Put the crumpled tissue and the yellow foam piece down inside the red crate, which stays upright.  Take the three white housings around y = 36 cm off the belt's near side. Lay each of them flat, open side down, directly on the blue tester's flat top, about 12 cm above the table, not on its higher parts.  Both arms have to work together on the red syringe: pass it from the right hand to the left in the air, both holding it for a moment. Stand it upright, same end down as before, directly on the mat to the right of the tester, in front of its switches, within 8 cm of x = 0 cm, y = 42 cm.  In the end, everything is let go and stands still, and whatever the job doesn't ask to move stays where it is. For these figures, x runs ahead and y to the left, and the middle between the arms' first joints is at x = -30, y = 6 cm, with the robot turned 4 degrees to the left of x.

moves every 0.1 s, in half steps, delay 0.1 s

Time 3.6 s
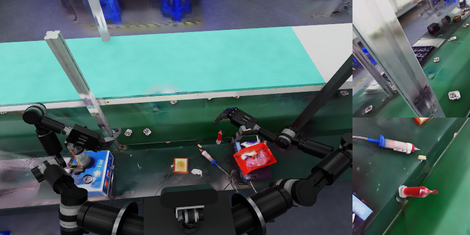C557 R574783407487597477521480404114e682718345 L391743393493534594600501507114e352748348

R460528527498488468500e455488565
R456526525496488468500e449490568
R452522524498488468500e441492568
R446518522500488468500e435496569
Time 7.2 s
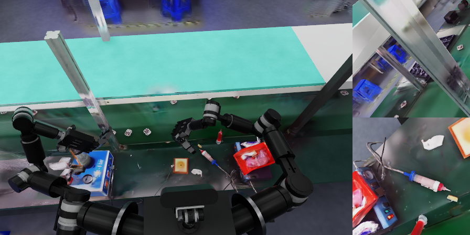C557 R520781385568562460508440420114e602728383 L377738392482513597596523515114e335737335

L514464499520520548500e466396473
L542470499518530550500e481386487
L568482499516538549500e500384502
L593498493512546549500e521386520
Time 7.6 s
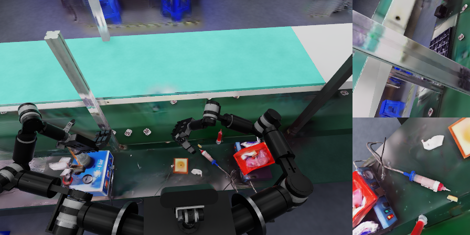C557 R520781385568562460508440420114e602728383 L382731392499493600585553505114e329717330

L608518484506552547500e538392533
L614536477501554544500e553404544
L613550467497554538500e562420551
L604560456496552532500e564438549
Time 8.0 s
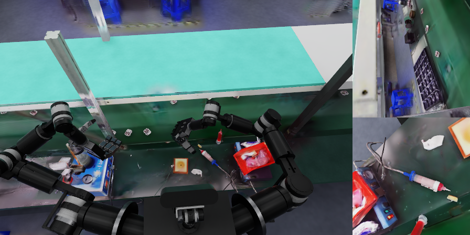C557 R520781385568562460508440420114e602728383 L405735388538495592560577479114e337696336

L588562453494546528500e565454547
L572554455492540521500e559466543
L551542462493530515500e544480529
L528526476495518508500e527490518
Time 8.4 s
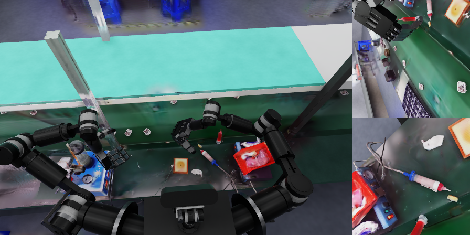C557 R520781385568562460508440420114e602728383 L422747379565508575536585460114e349687345

L511512491498506504500e510496507
hold
hold
hold
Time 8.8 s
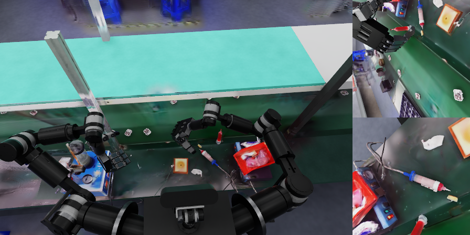C557 R520781385568562460508440420114e602728383 L425749377569511571531585457114e352685347

hold
L502502504502504502500e504498502
L503512512505512512500e519490510
L506528525512522525500e545476519
L512540533517534537500e568468529
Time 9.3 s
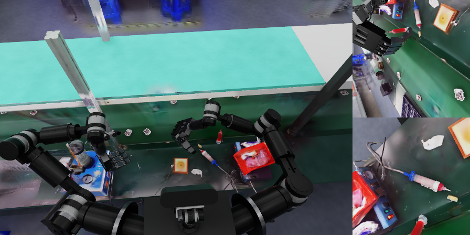C557 R520781385568562460508440420114e602728383 L426751379573513567523588458114e356684349

L519550538518546548500e591466537
L529558538520556556500e613470541
L539564535519566560500e631478540
L550570526517574564500e644490537
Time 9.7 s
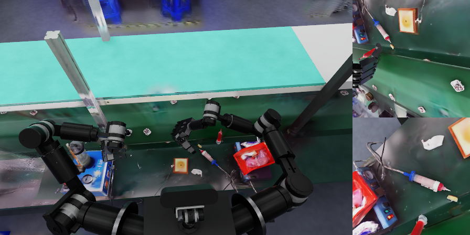C557 R520781385568562460508440420114e602728383 L431762386585534541477593471114e375678355

L561574517515580563500e652506530
L572578504513582561500e653518520
L577578490512582557500e650530509
L576574476508578553500e638536501
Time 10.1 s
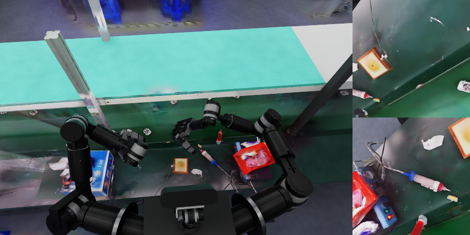C557 R520781385568562460508440420114e602728383 L444778389572569498431572509114e405679361

L573568467507570545500e621540491
L563558467505560537500e599538488
L546544469504544526500e573530488
L528526480503526514500e545520491
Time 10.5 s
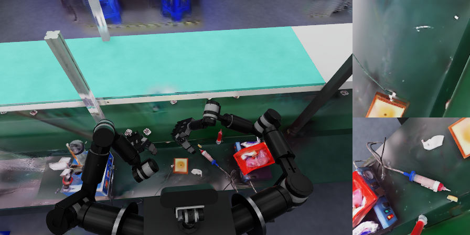C557 R520781385568562460508440420114e602728383 L459792382538589473427546550114e428686359

L511510491502510506500e518508495
hold
hold
hold
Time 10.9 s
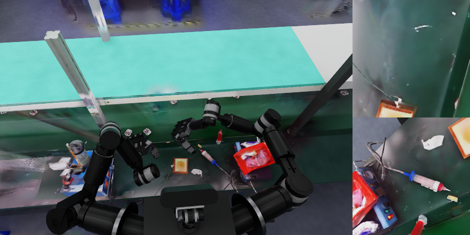C557 R520781385568562460508440420114e602728383 L460793380534590472428544554114e433688359

hold
L502502502e498502502
L506506506498498496500e498504502
L513512513497494490500e496506504
L521520520497492486500e496512506
L528524528497490484500e495516508
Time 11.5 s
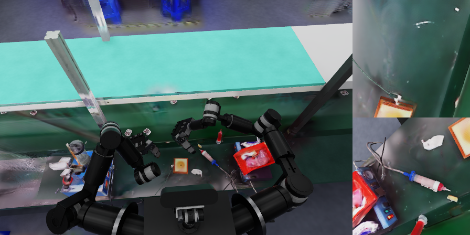C557 R520781385568562460508440420114e602728383 L462796383540587472429549550114e432689359

L531528538496488480500e493518510
L534528551496488476500e489518511
L533530563498486474500e489522511
L532530577500486472500e489526511
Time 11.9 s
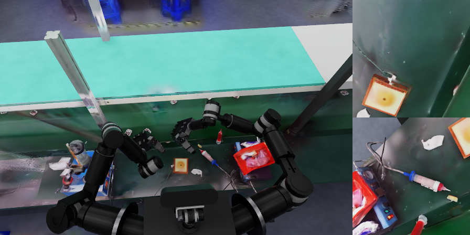C557 R520781385568562460508440420114e602728383 L469801391555580474433560543114e431693361

L527528590500486472500e487528513
L520524604502486470500e485530513
L511520615506488470500e487534513
L500516624510492473500e487538511
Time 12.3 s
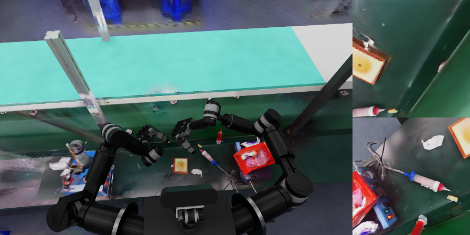C557 R520781385568562460508440420114e602728383 L474806415575564483445575538114e428700364

L488510631512494475500e485538511
L476504635514498479500e485540509
L464498634513502481500e485540509
L456492627513506487500e485540507
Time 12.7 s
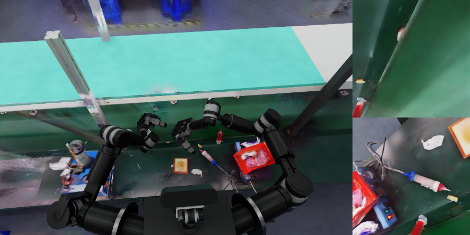C557 R520781385568562460508440420114e602728383 L470807444586551490458579544114e425708366

L449486618515512493500e486542505
L446484606512516497500e486544505
L443486592510518505500e486544503
L446486576507522511500e488544501
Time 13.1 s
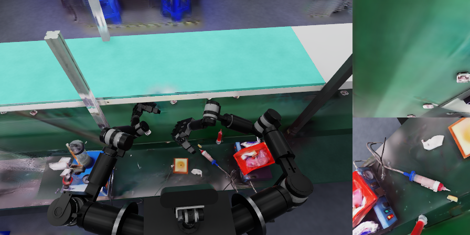C557 R520781385568562460508440420114e602728383 L461803465587549487465577554114e422716367

L449488560503524518500e490544499
L452494544498524524500e490544497
L458500531494524530500e490544495
L461510515489524535500e490546495
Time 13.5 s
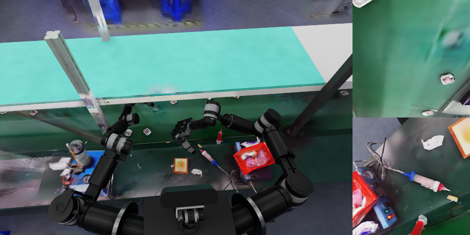C557 R520781385568562460508440420114e602728383 L449800478574562472464570561114e420726366

L468514502487522539500e492544493
L469522492487518545500e495544492
L473524484486516547500e495544490
L478528474486512549500e493544489
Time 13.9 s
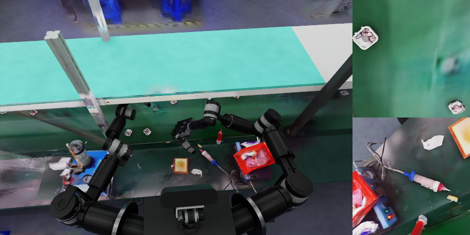C557 R520781385568562460508440420114e602728383 L443802478551575459454565561114e418734365

L480530468488508551500e495542488
L489532463488508549500e495540488
L491532459492506550500e495536490
L495526460496504550500e495542488
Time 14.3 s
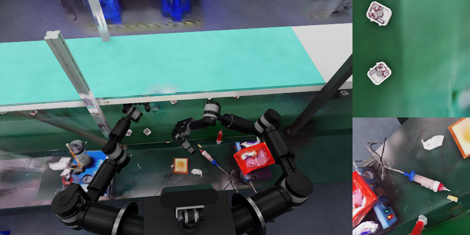C557 R520781385568562460508440420114e602728383 L440808471515585449435547559114e418744362

L497522458500502548500e501536484
L508524452503502542500e497536484
L514524451505504539500e495538484
L514524449507504537500e497534484
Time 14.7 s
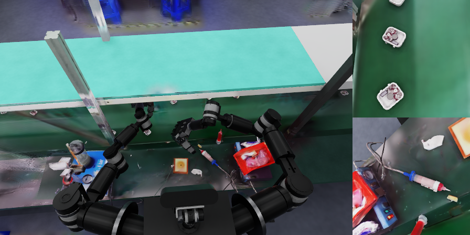C557 R520781385568562460508440420114e602728383 L441812462490586451425527561114e417751359

L520522449510506531500e497532484
L522522450510506527500e497530484
L522520452510506523500e499524486
L522518454508506521500e501522488
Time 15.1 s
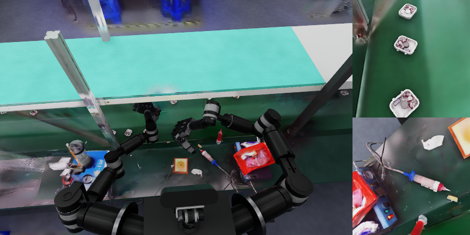C557 R520781385568562460508440420114e602728383 L445816452470585457424506565114e416757356

L519516457509506517500e501518488
L517514463507506513500e499516490
L514512471505504508500e501514492
L510508479504502506500e500510494
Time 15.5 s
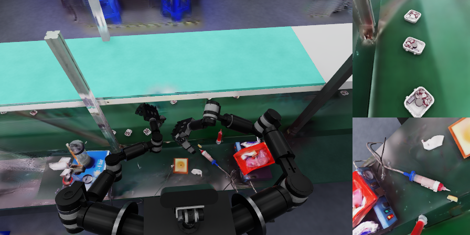C557 R520781385568562460508440420114e602728383 L450819443459584464427493568114e416761354

L505506486e500506496
L502502496e498502500
hold
hold
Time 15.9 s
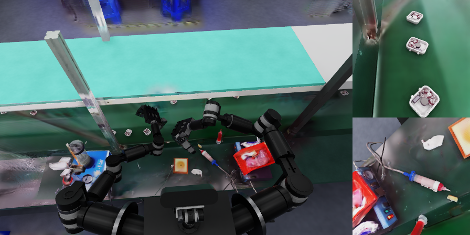C557 R520781385568562460508440420114e602728383 L450820442457583465427491568114e417762353

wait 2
L502506502
L502512502
R500500500500500498474 L502522506502500500483
R500502500500500498474 L501530510502500500483
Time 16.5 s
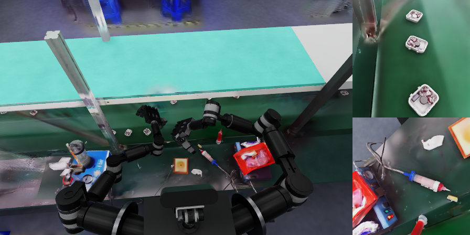C557 R520781385568562461508441420098e602728383 L450822443457584465427491568104e418762353

R500504500500500500485 L503534510500502500491
R500504500500500500477 L503534510500502500485
R500502500500500500483 L501530508500500500495
R500502500500500500477 L502524506500500500490
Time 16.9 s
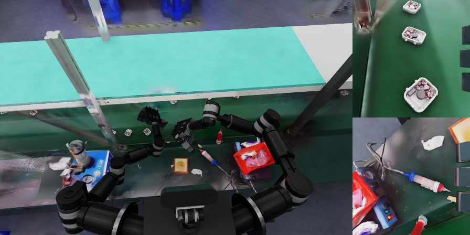C557 R520782384568562461508440420040e601728383 L450829445457584466427491568073e423763350

L504514504
R500502500500500500495 L502506502
hold
hold
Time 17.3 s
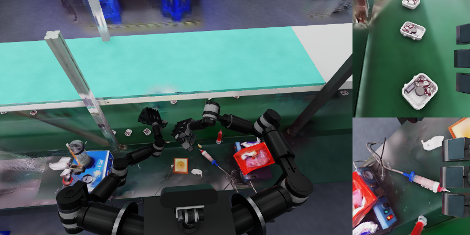C557 R520782384568562461508440420041e601729383 L451831446457584466428491568075e425764349

hold
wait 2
L488506495
L479510492
L465518489
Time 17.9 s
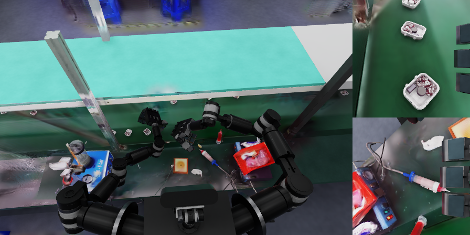C557 R520782384568562461508440420040e601729383 L450832445457584466428491569075e423764349

L459524489
L463530491
L475532492
L488528497
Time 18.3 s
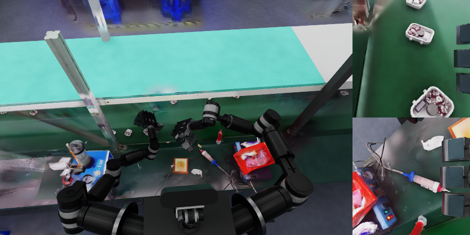C557 R520782384568562461508440420040e601729383 L443837443458584466427491568074e416767349

L496524502
L500514504500500502488
L502512504498500500488
L500508504498500500494
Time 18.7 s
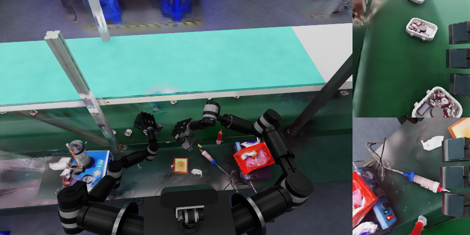C557 R520782384568562461508440420040e601729383 L441841443457584466427490568061e418768348

L500506504500500500490
L500504502500500500490
L500502500500500500487
L502490498
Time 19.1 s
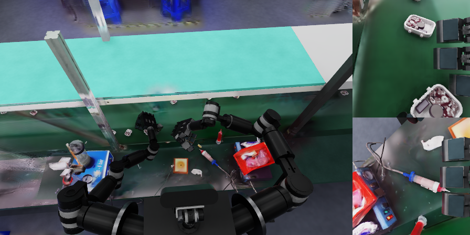C557 R520782384568562461508440420040e601729383 L442842444457584466428491568041e419768348

L504478498
L508466495
L511454493
L511458493
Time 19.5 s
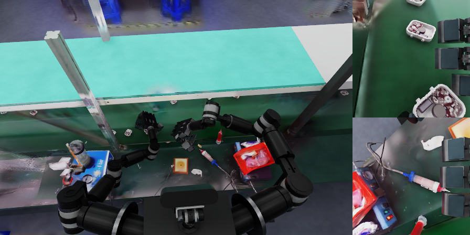C557 R520782384568562461508440420040e601729383 L444836442457583466428491569039e417767349

L510466495
L506482496
L500496500
hold
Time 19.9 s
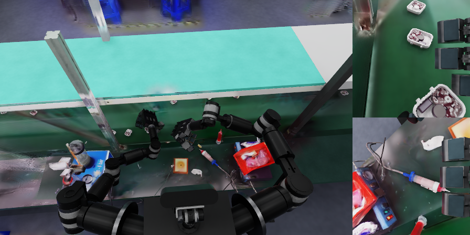C557 R520782384568562461508440420040e601729383 L445832442457583466428490568039e414766350

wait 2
L507494483502504504500
L515492465503508510500
L523488438505516518500
L533484416506520525500
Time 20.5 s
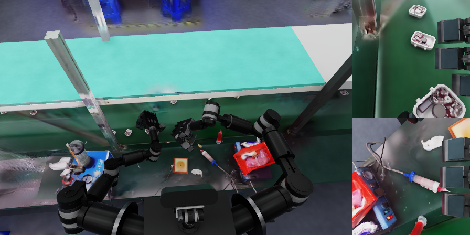C557 R520782384568562461508440420040e601729383 L448829435449581470433484572039e413768349

L540482401508524529500
L542482395508526531500
L546484395508528529500
L550482396506528529500
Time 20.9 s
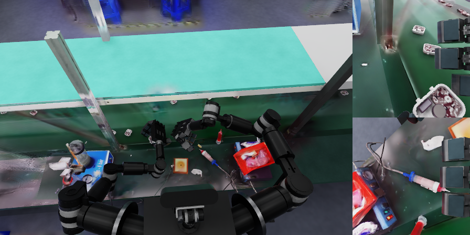C557 R520782384568562461508440420040e601729383 L456825414428568486453467582039e412773345

L556484396506530531500
L560486398506530531500
L568488403504532530500
R498500498 L571490407502534530500
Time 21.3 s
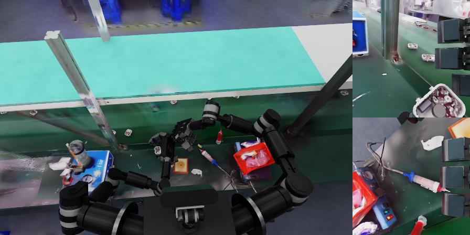C557 R520782384568562461508440420040e601729383 L468822393413549506481456588039e418777339

R498502498 L581494414502536528500
R498504498 L586498420500538528500
R498506498 L595500433500540526500
R496506498 L603502442500542522500
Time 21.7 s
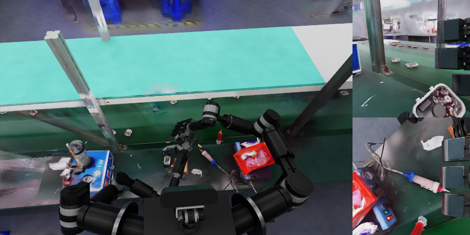C557 R520783384568562460508440420040e601729383 L484821378409532528512454588039e426778335

R494510494502498498500 L608504454501546518500
R493514489504496498500 L609506466501548516500
R487524485504494500500 L600498480505550508500
R483532481504494500500 L593490487508552499500
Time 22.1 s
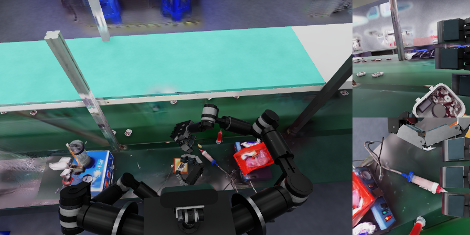C557 R518785383569562463509442419040e600730382 L507822369421520558546457578039e432775334

R478546472506492500500 L563476491513550491500
R472558468510488501500 L541466491515548485500
R469564463510488501500 L513460493515542481500
R467564461510488499500 L497456492518536479500
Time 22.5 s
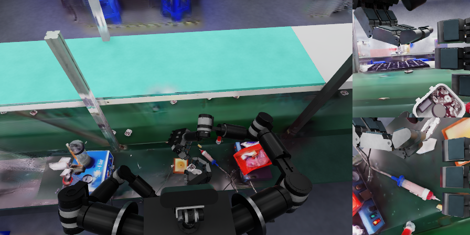C557 R514796377571564471514446417040e596735381 L519816366448519584566447553039e427771343

R472552468508490499500 L488464495513524483500
R480538476506492500500 L490474495511516489500
R491518489 L494488498504508494500
R496504496 L498496500
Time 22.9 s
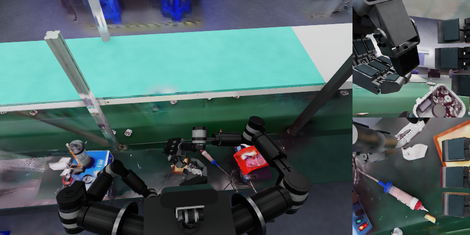C557 R509805371573565479520451415040e591741378 L518810365465516592567436537039e418768349

hold
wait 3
R510506497506502498500
R519512493512502497500
R529522490516502497500
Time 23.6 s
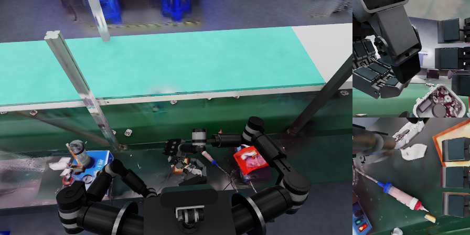C557 R510806371573566480519453414040e591741378 L517810365465516592567435536039e418768349

R537528489516504497500
R537528491512502497500
R533526494506502498500
R520518498502500500490
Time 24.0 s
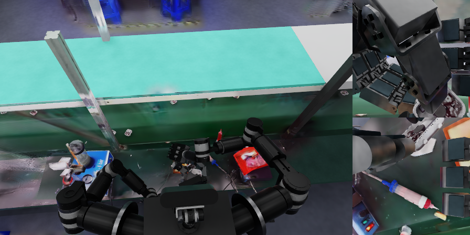C557 R517812368573566485517461409040e593743377 L517810365465516592567435536039e418768349

R512512501502500500490
R506506502500500500490
R502502504500500498486
R500502502500500500494
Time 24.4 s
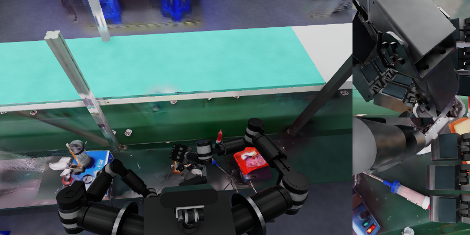C557 R519814368574566485516462409017e595745378 L517810365466516592567435536039e417768349

R500502502500500500492
hold
hold
L498500500500500500514
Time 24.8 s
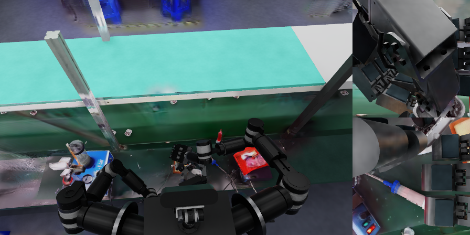C557 R519814368574566485516462409006e595745378 L517810365465516592567435536039e417768349

L498502498500500500514
L502504494500500500519
L505504490500500500515
R500498500 L518506479500500500508
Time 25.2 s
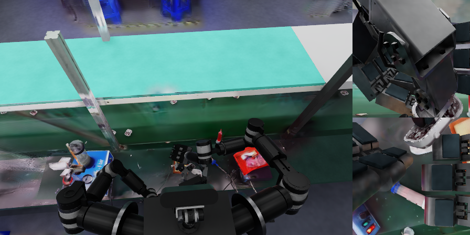C557 R519814368574566485516462409006e595745378 L518810364466516593567435536070e419769348

R500498500498500502500 L529508468
R492486503487504507500 L531500462498502496500
R486474505479506510500 L531490464494502494500
R477458508466510519500 L520474477491502487500
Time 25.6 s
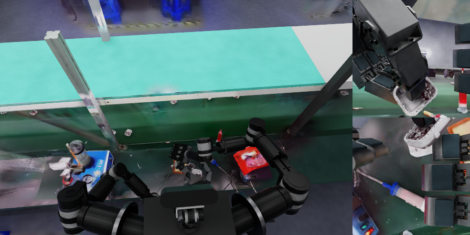C557 R517812368572567481516457411006e598744378 L523811358467517593567435536071e423771345

R471446512456514525500 L509462489489502483500
R467440515450516528500 L500454496491502481500
R465438513448516530500 L498448498490502479500
R465438513448518528500 L494442500490500475500
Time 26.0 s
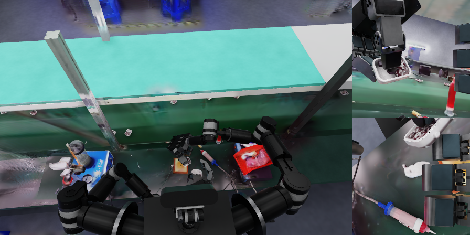C557 R511801371556568453518434427006e606744380 L525803355471528592559430540071e423770345

R465438511448516528500 L492438499492498471500
R465436513450516530500 L488434499492498467500
R465436513448516530500 L486430501493496465500
R465438513448516528500 L479428506495494461500
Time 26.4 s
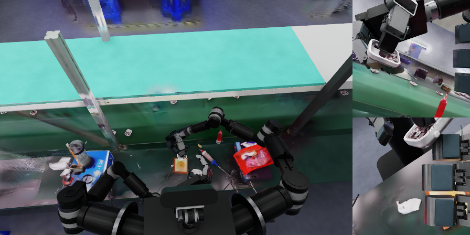C557 R503787374534552421529415456006e610749378 L523787355479541589539420546071e420770346

R465438511448516528500 L473426506495494458500
R465436511450516530500 L463422511496492452500
R465436511448516530500 L455420515496490448500
R465438513450516528500 L446422520498488446500
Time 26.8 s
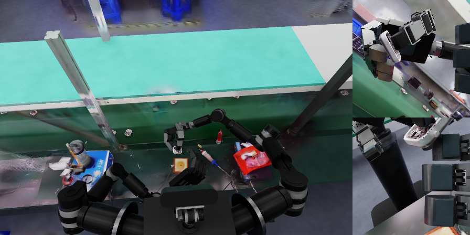C557 R497776377517527405542411482006e609756375 L517773357489549586511414550071e418772345

R465440513452514526500 L440424523500488444500
R469442512454514527500 L434428529502490442500
R469444512454514527500 L429430531503490440500
R471448512456514525500 L425434534502488442500
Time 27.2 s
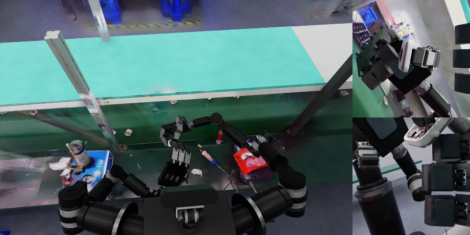C557 R489763379504491400560421509006e603765369 L502756363506550586466420549071e418774343

R471448512458512525500 L423436536502490442500
R473452510460512523500 L425442534502492444500
R475456510462512521500 L427446533504492448500
R481468509473508514500 L444460526503492460500
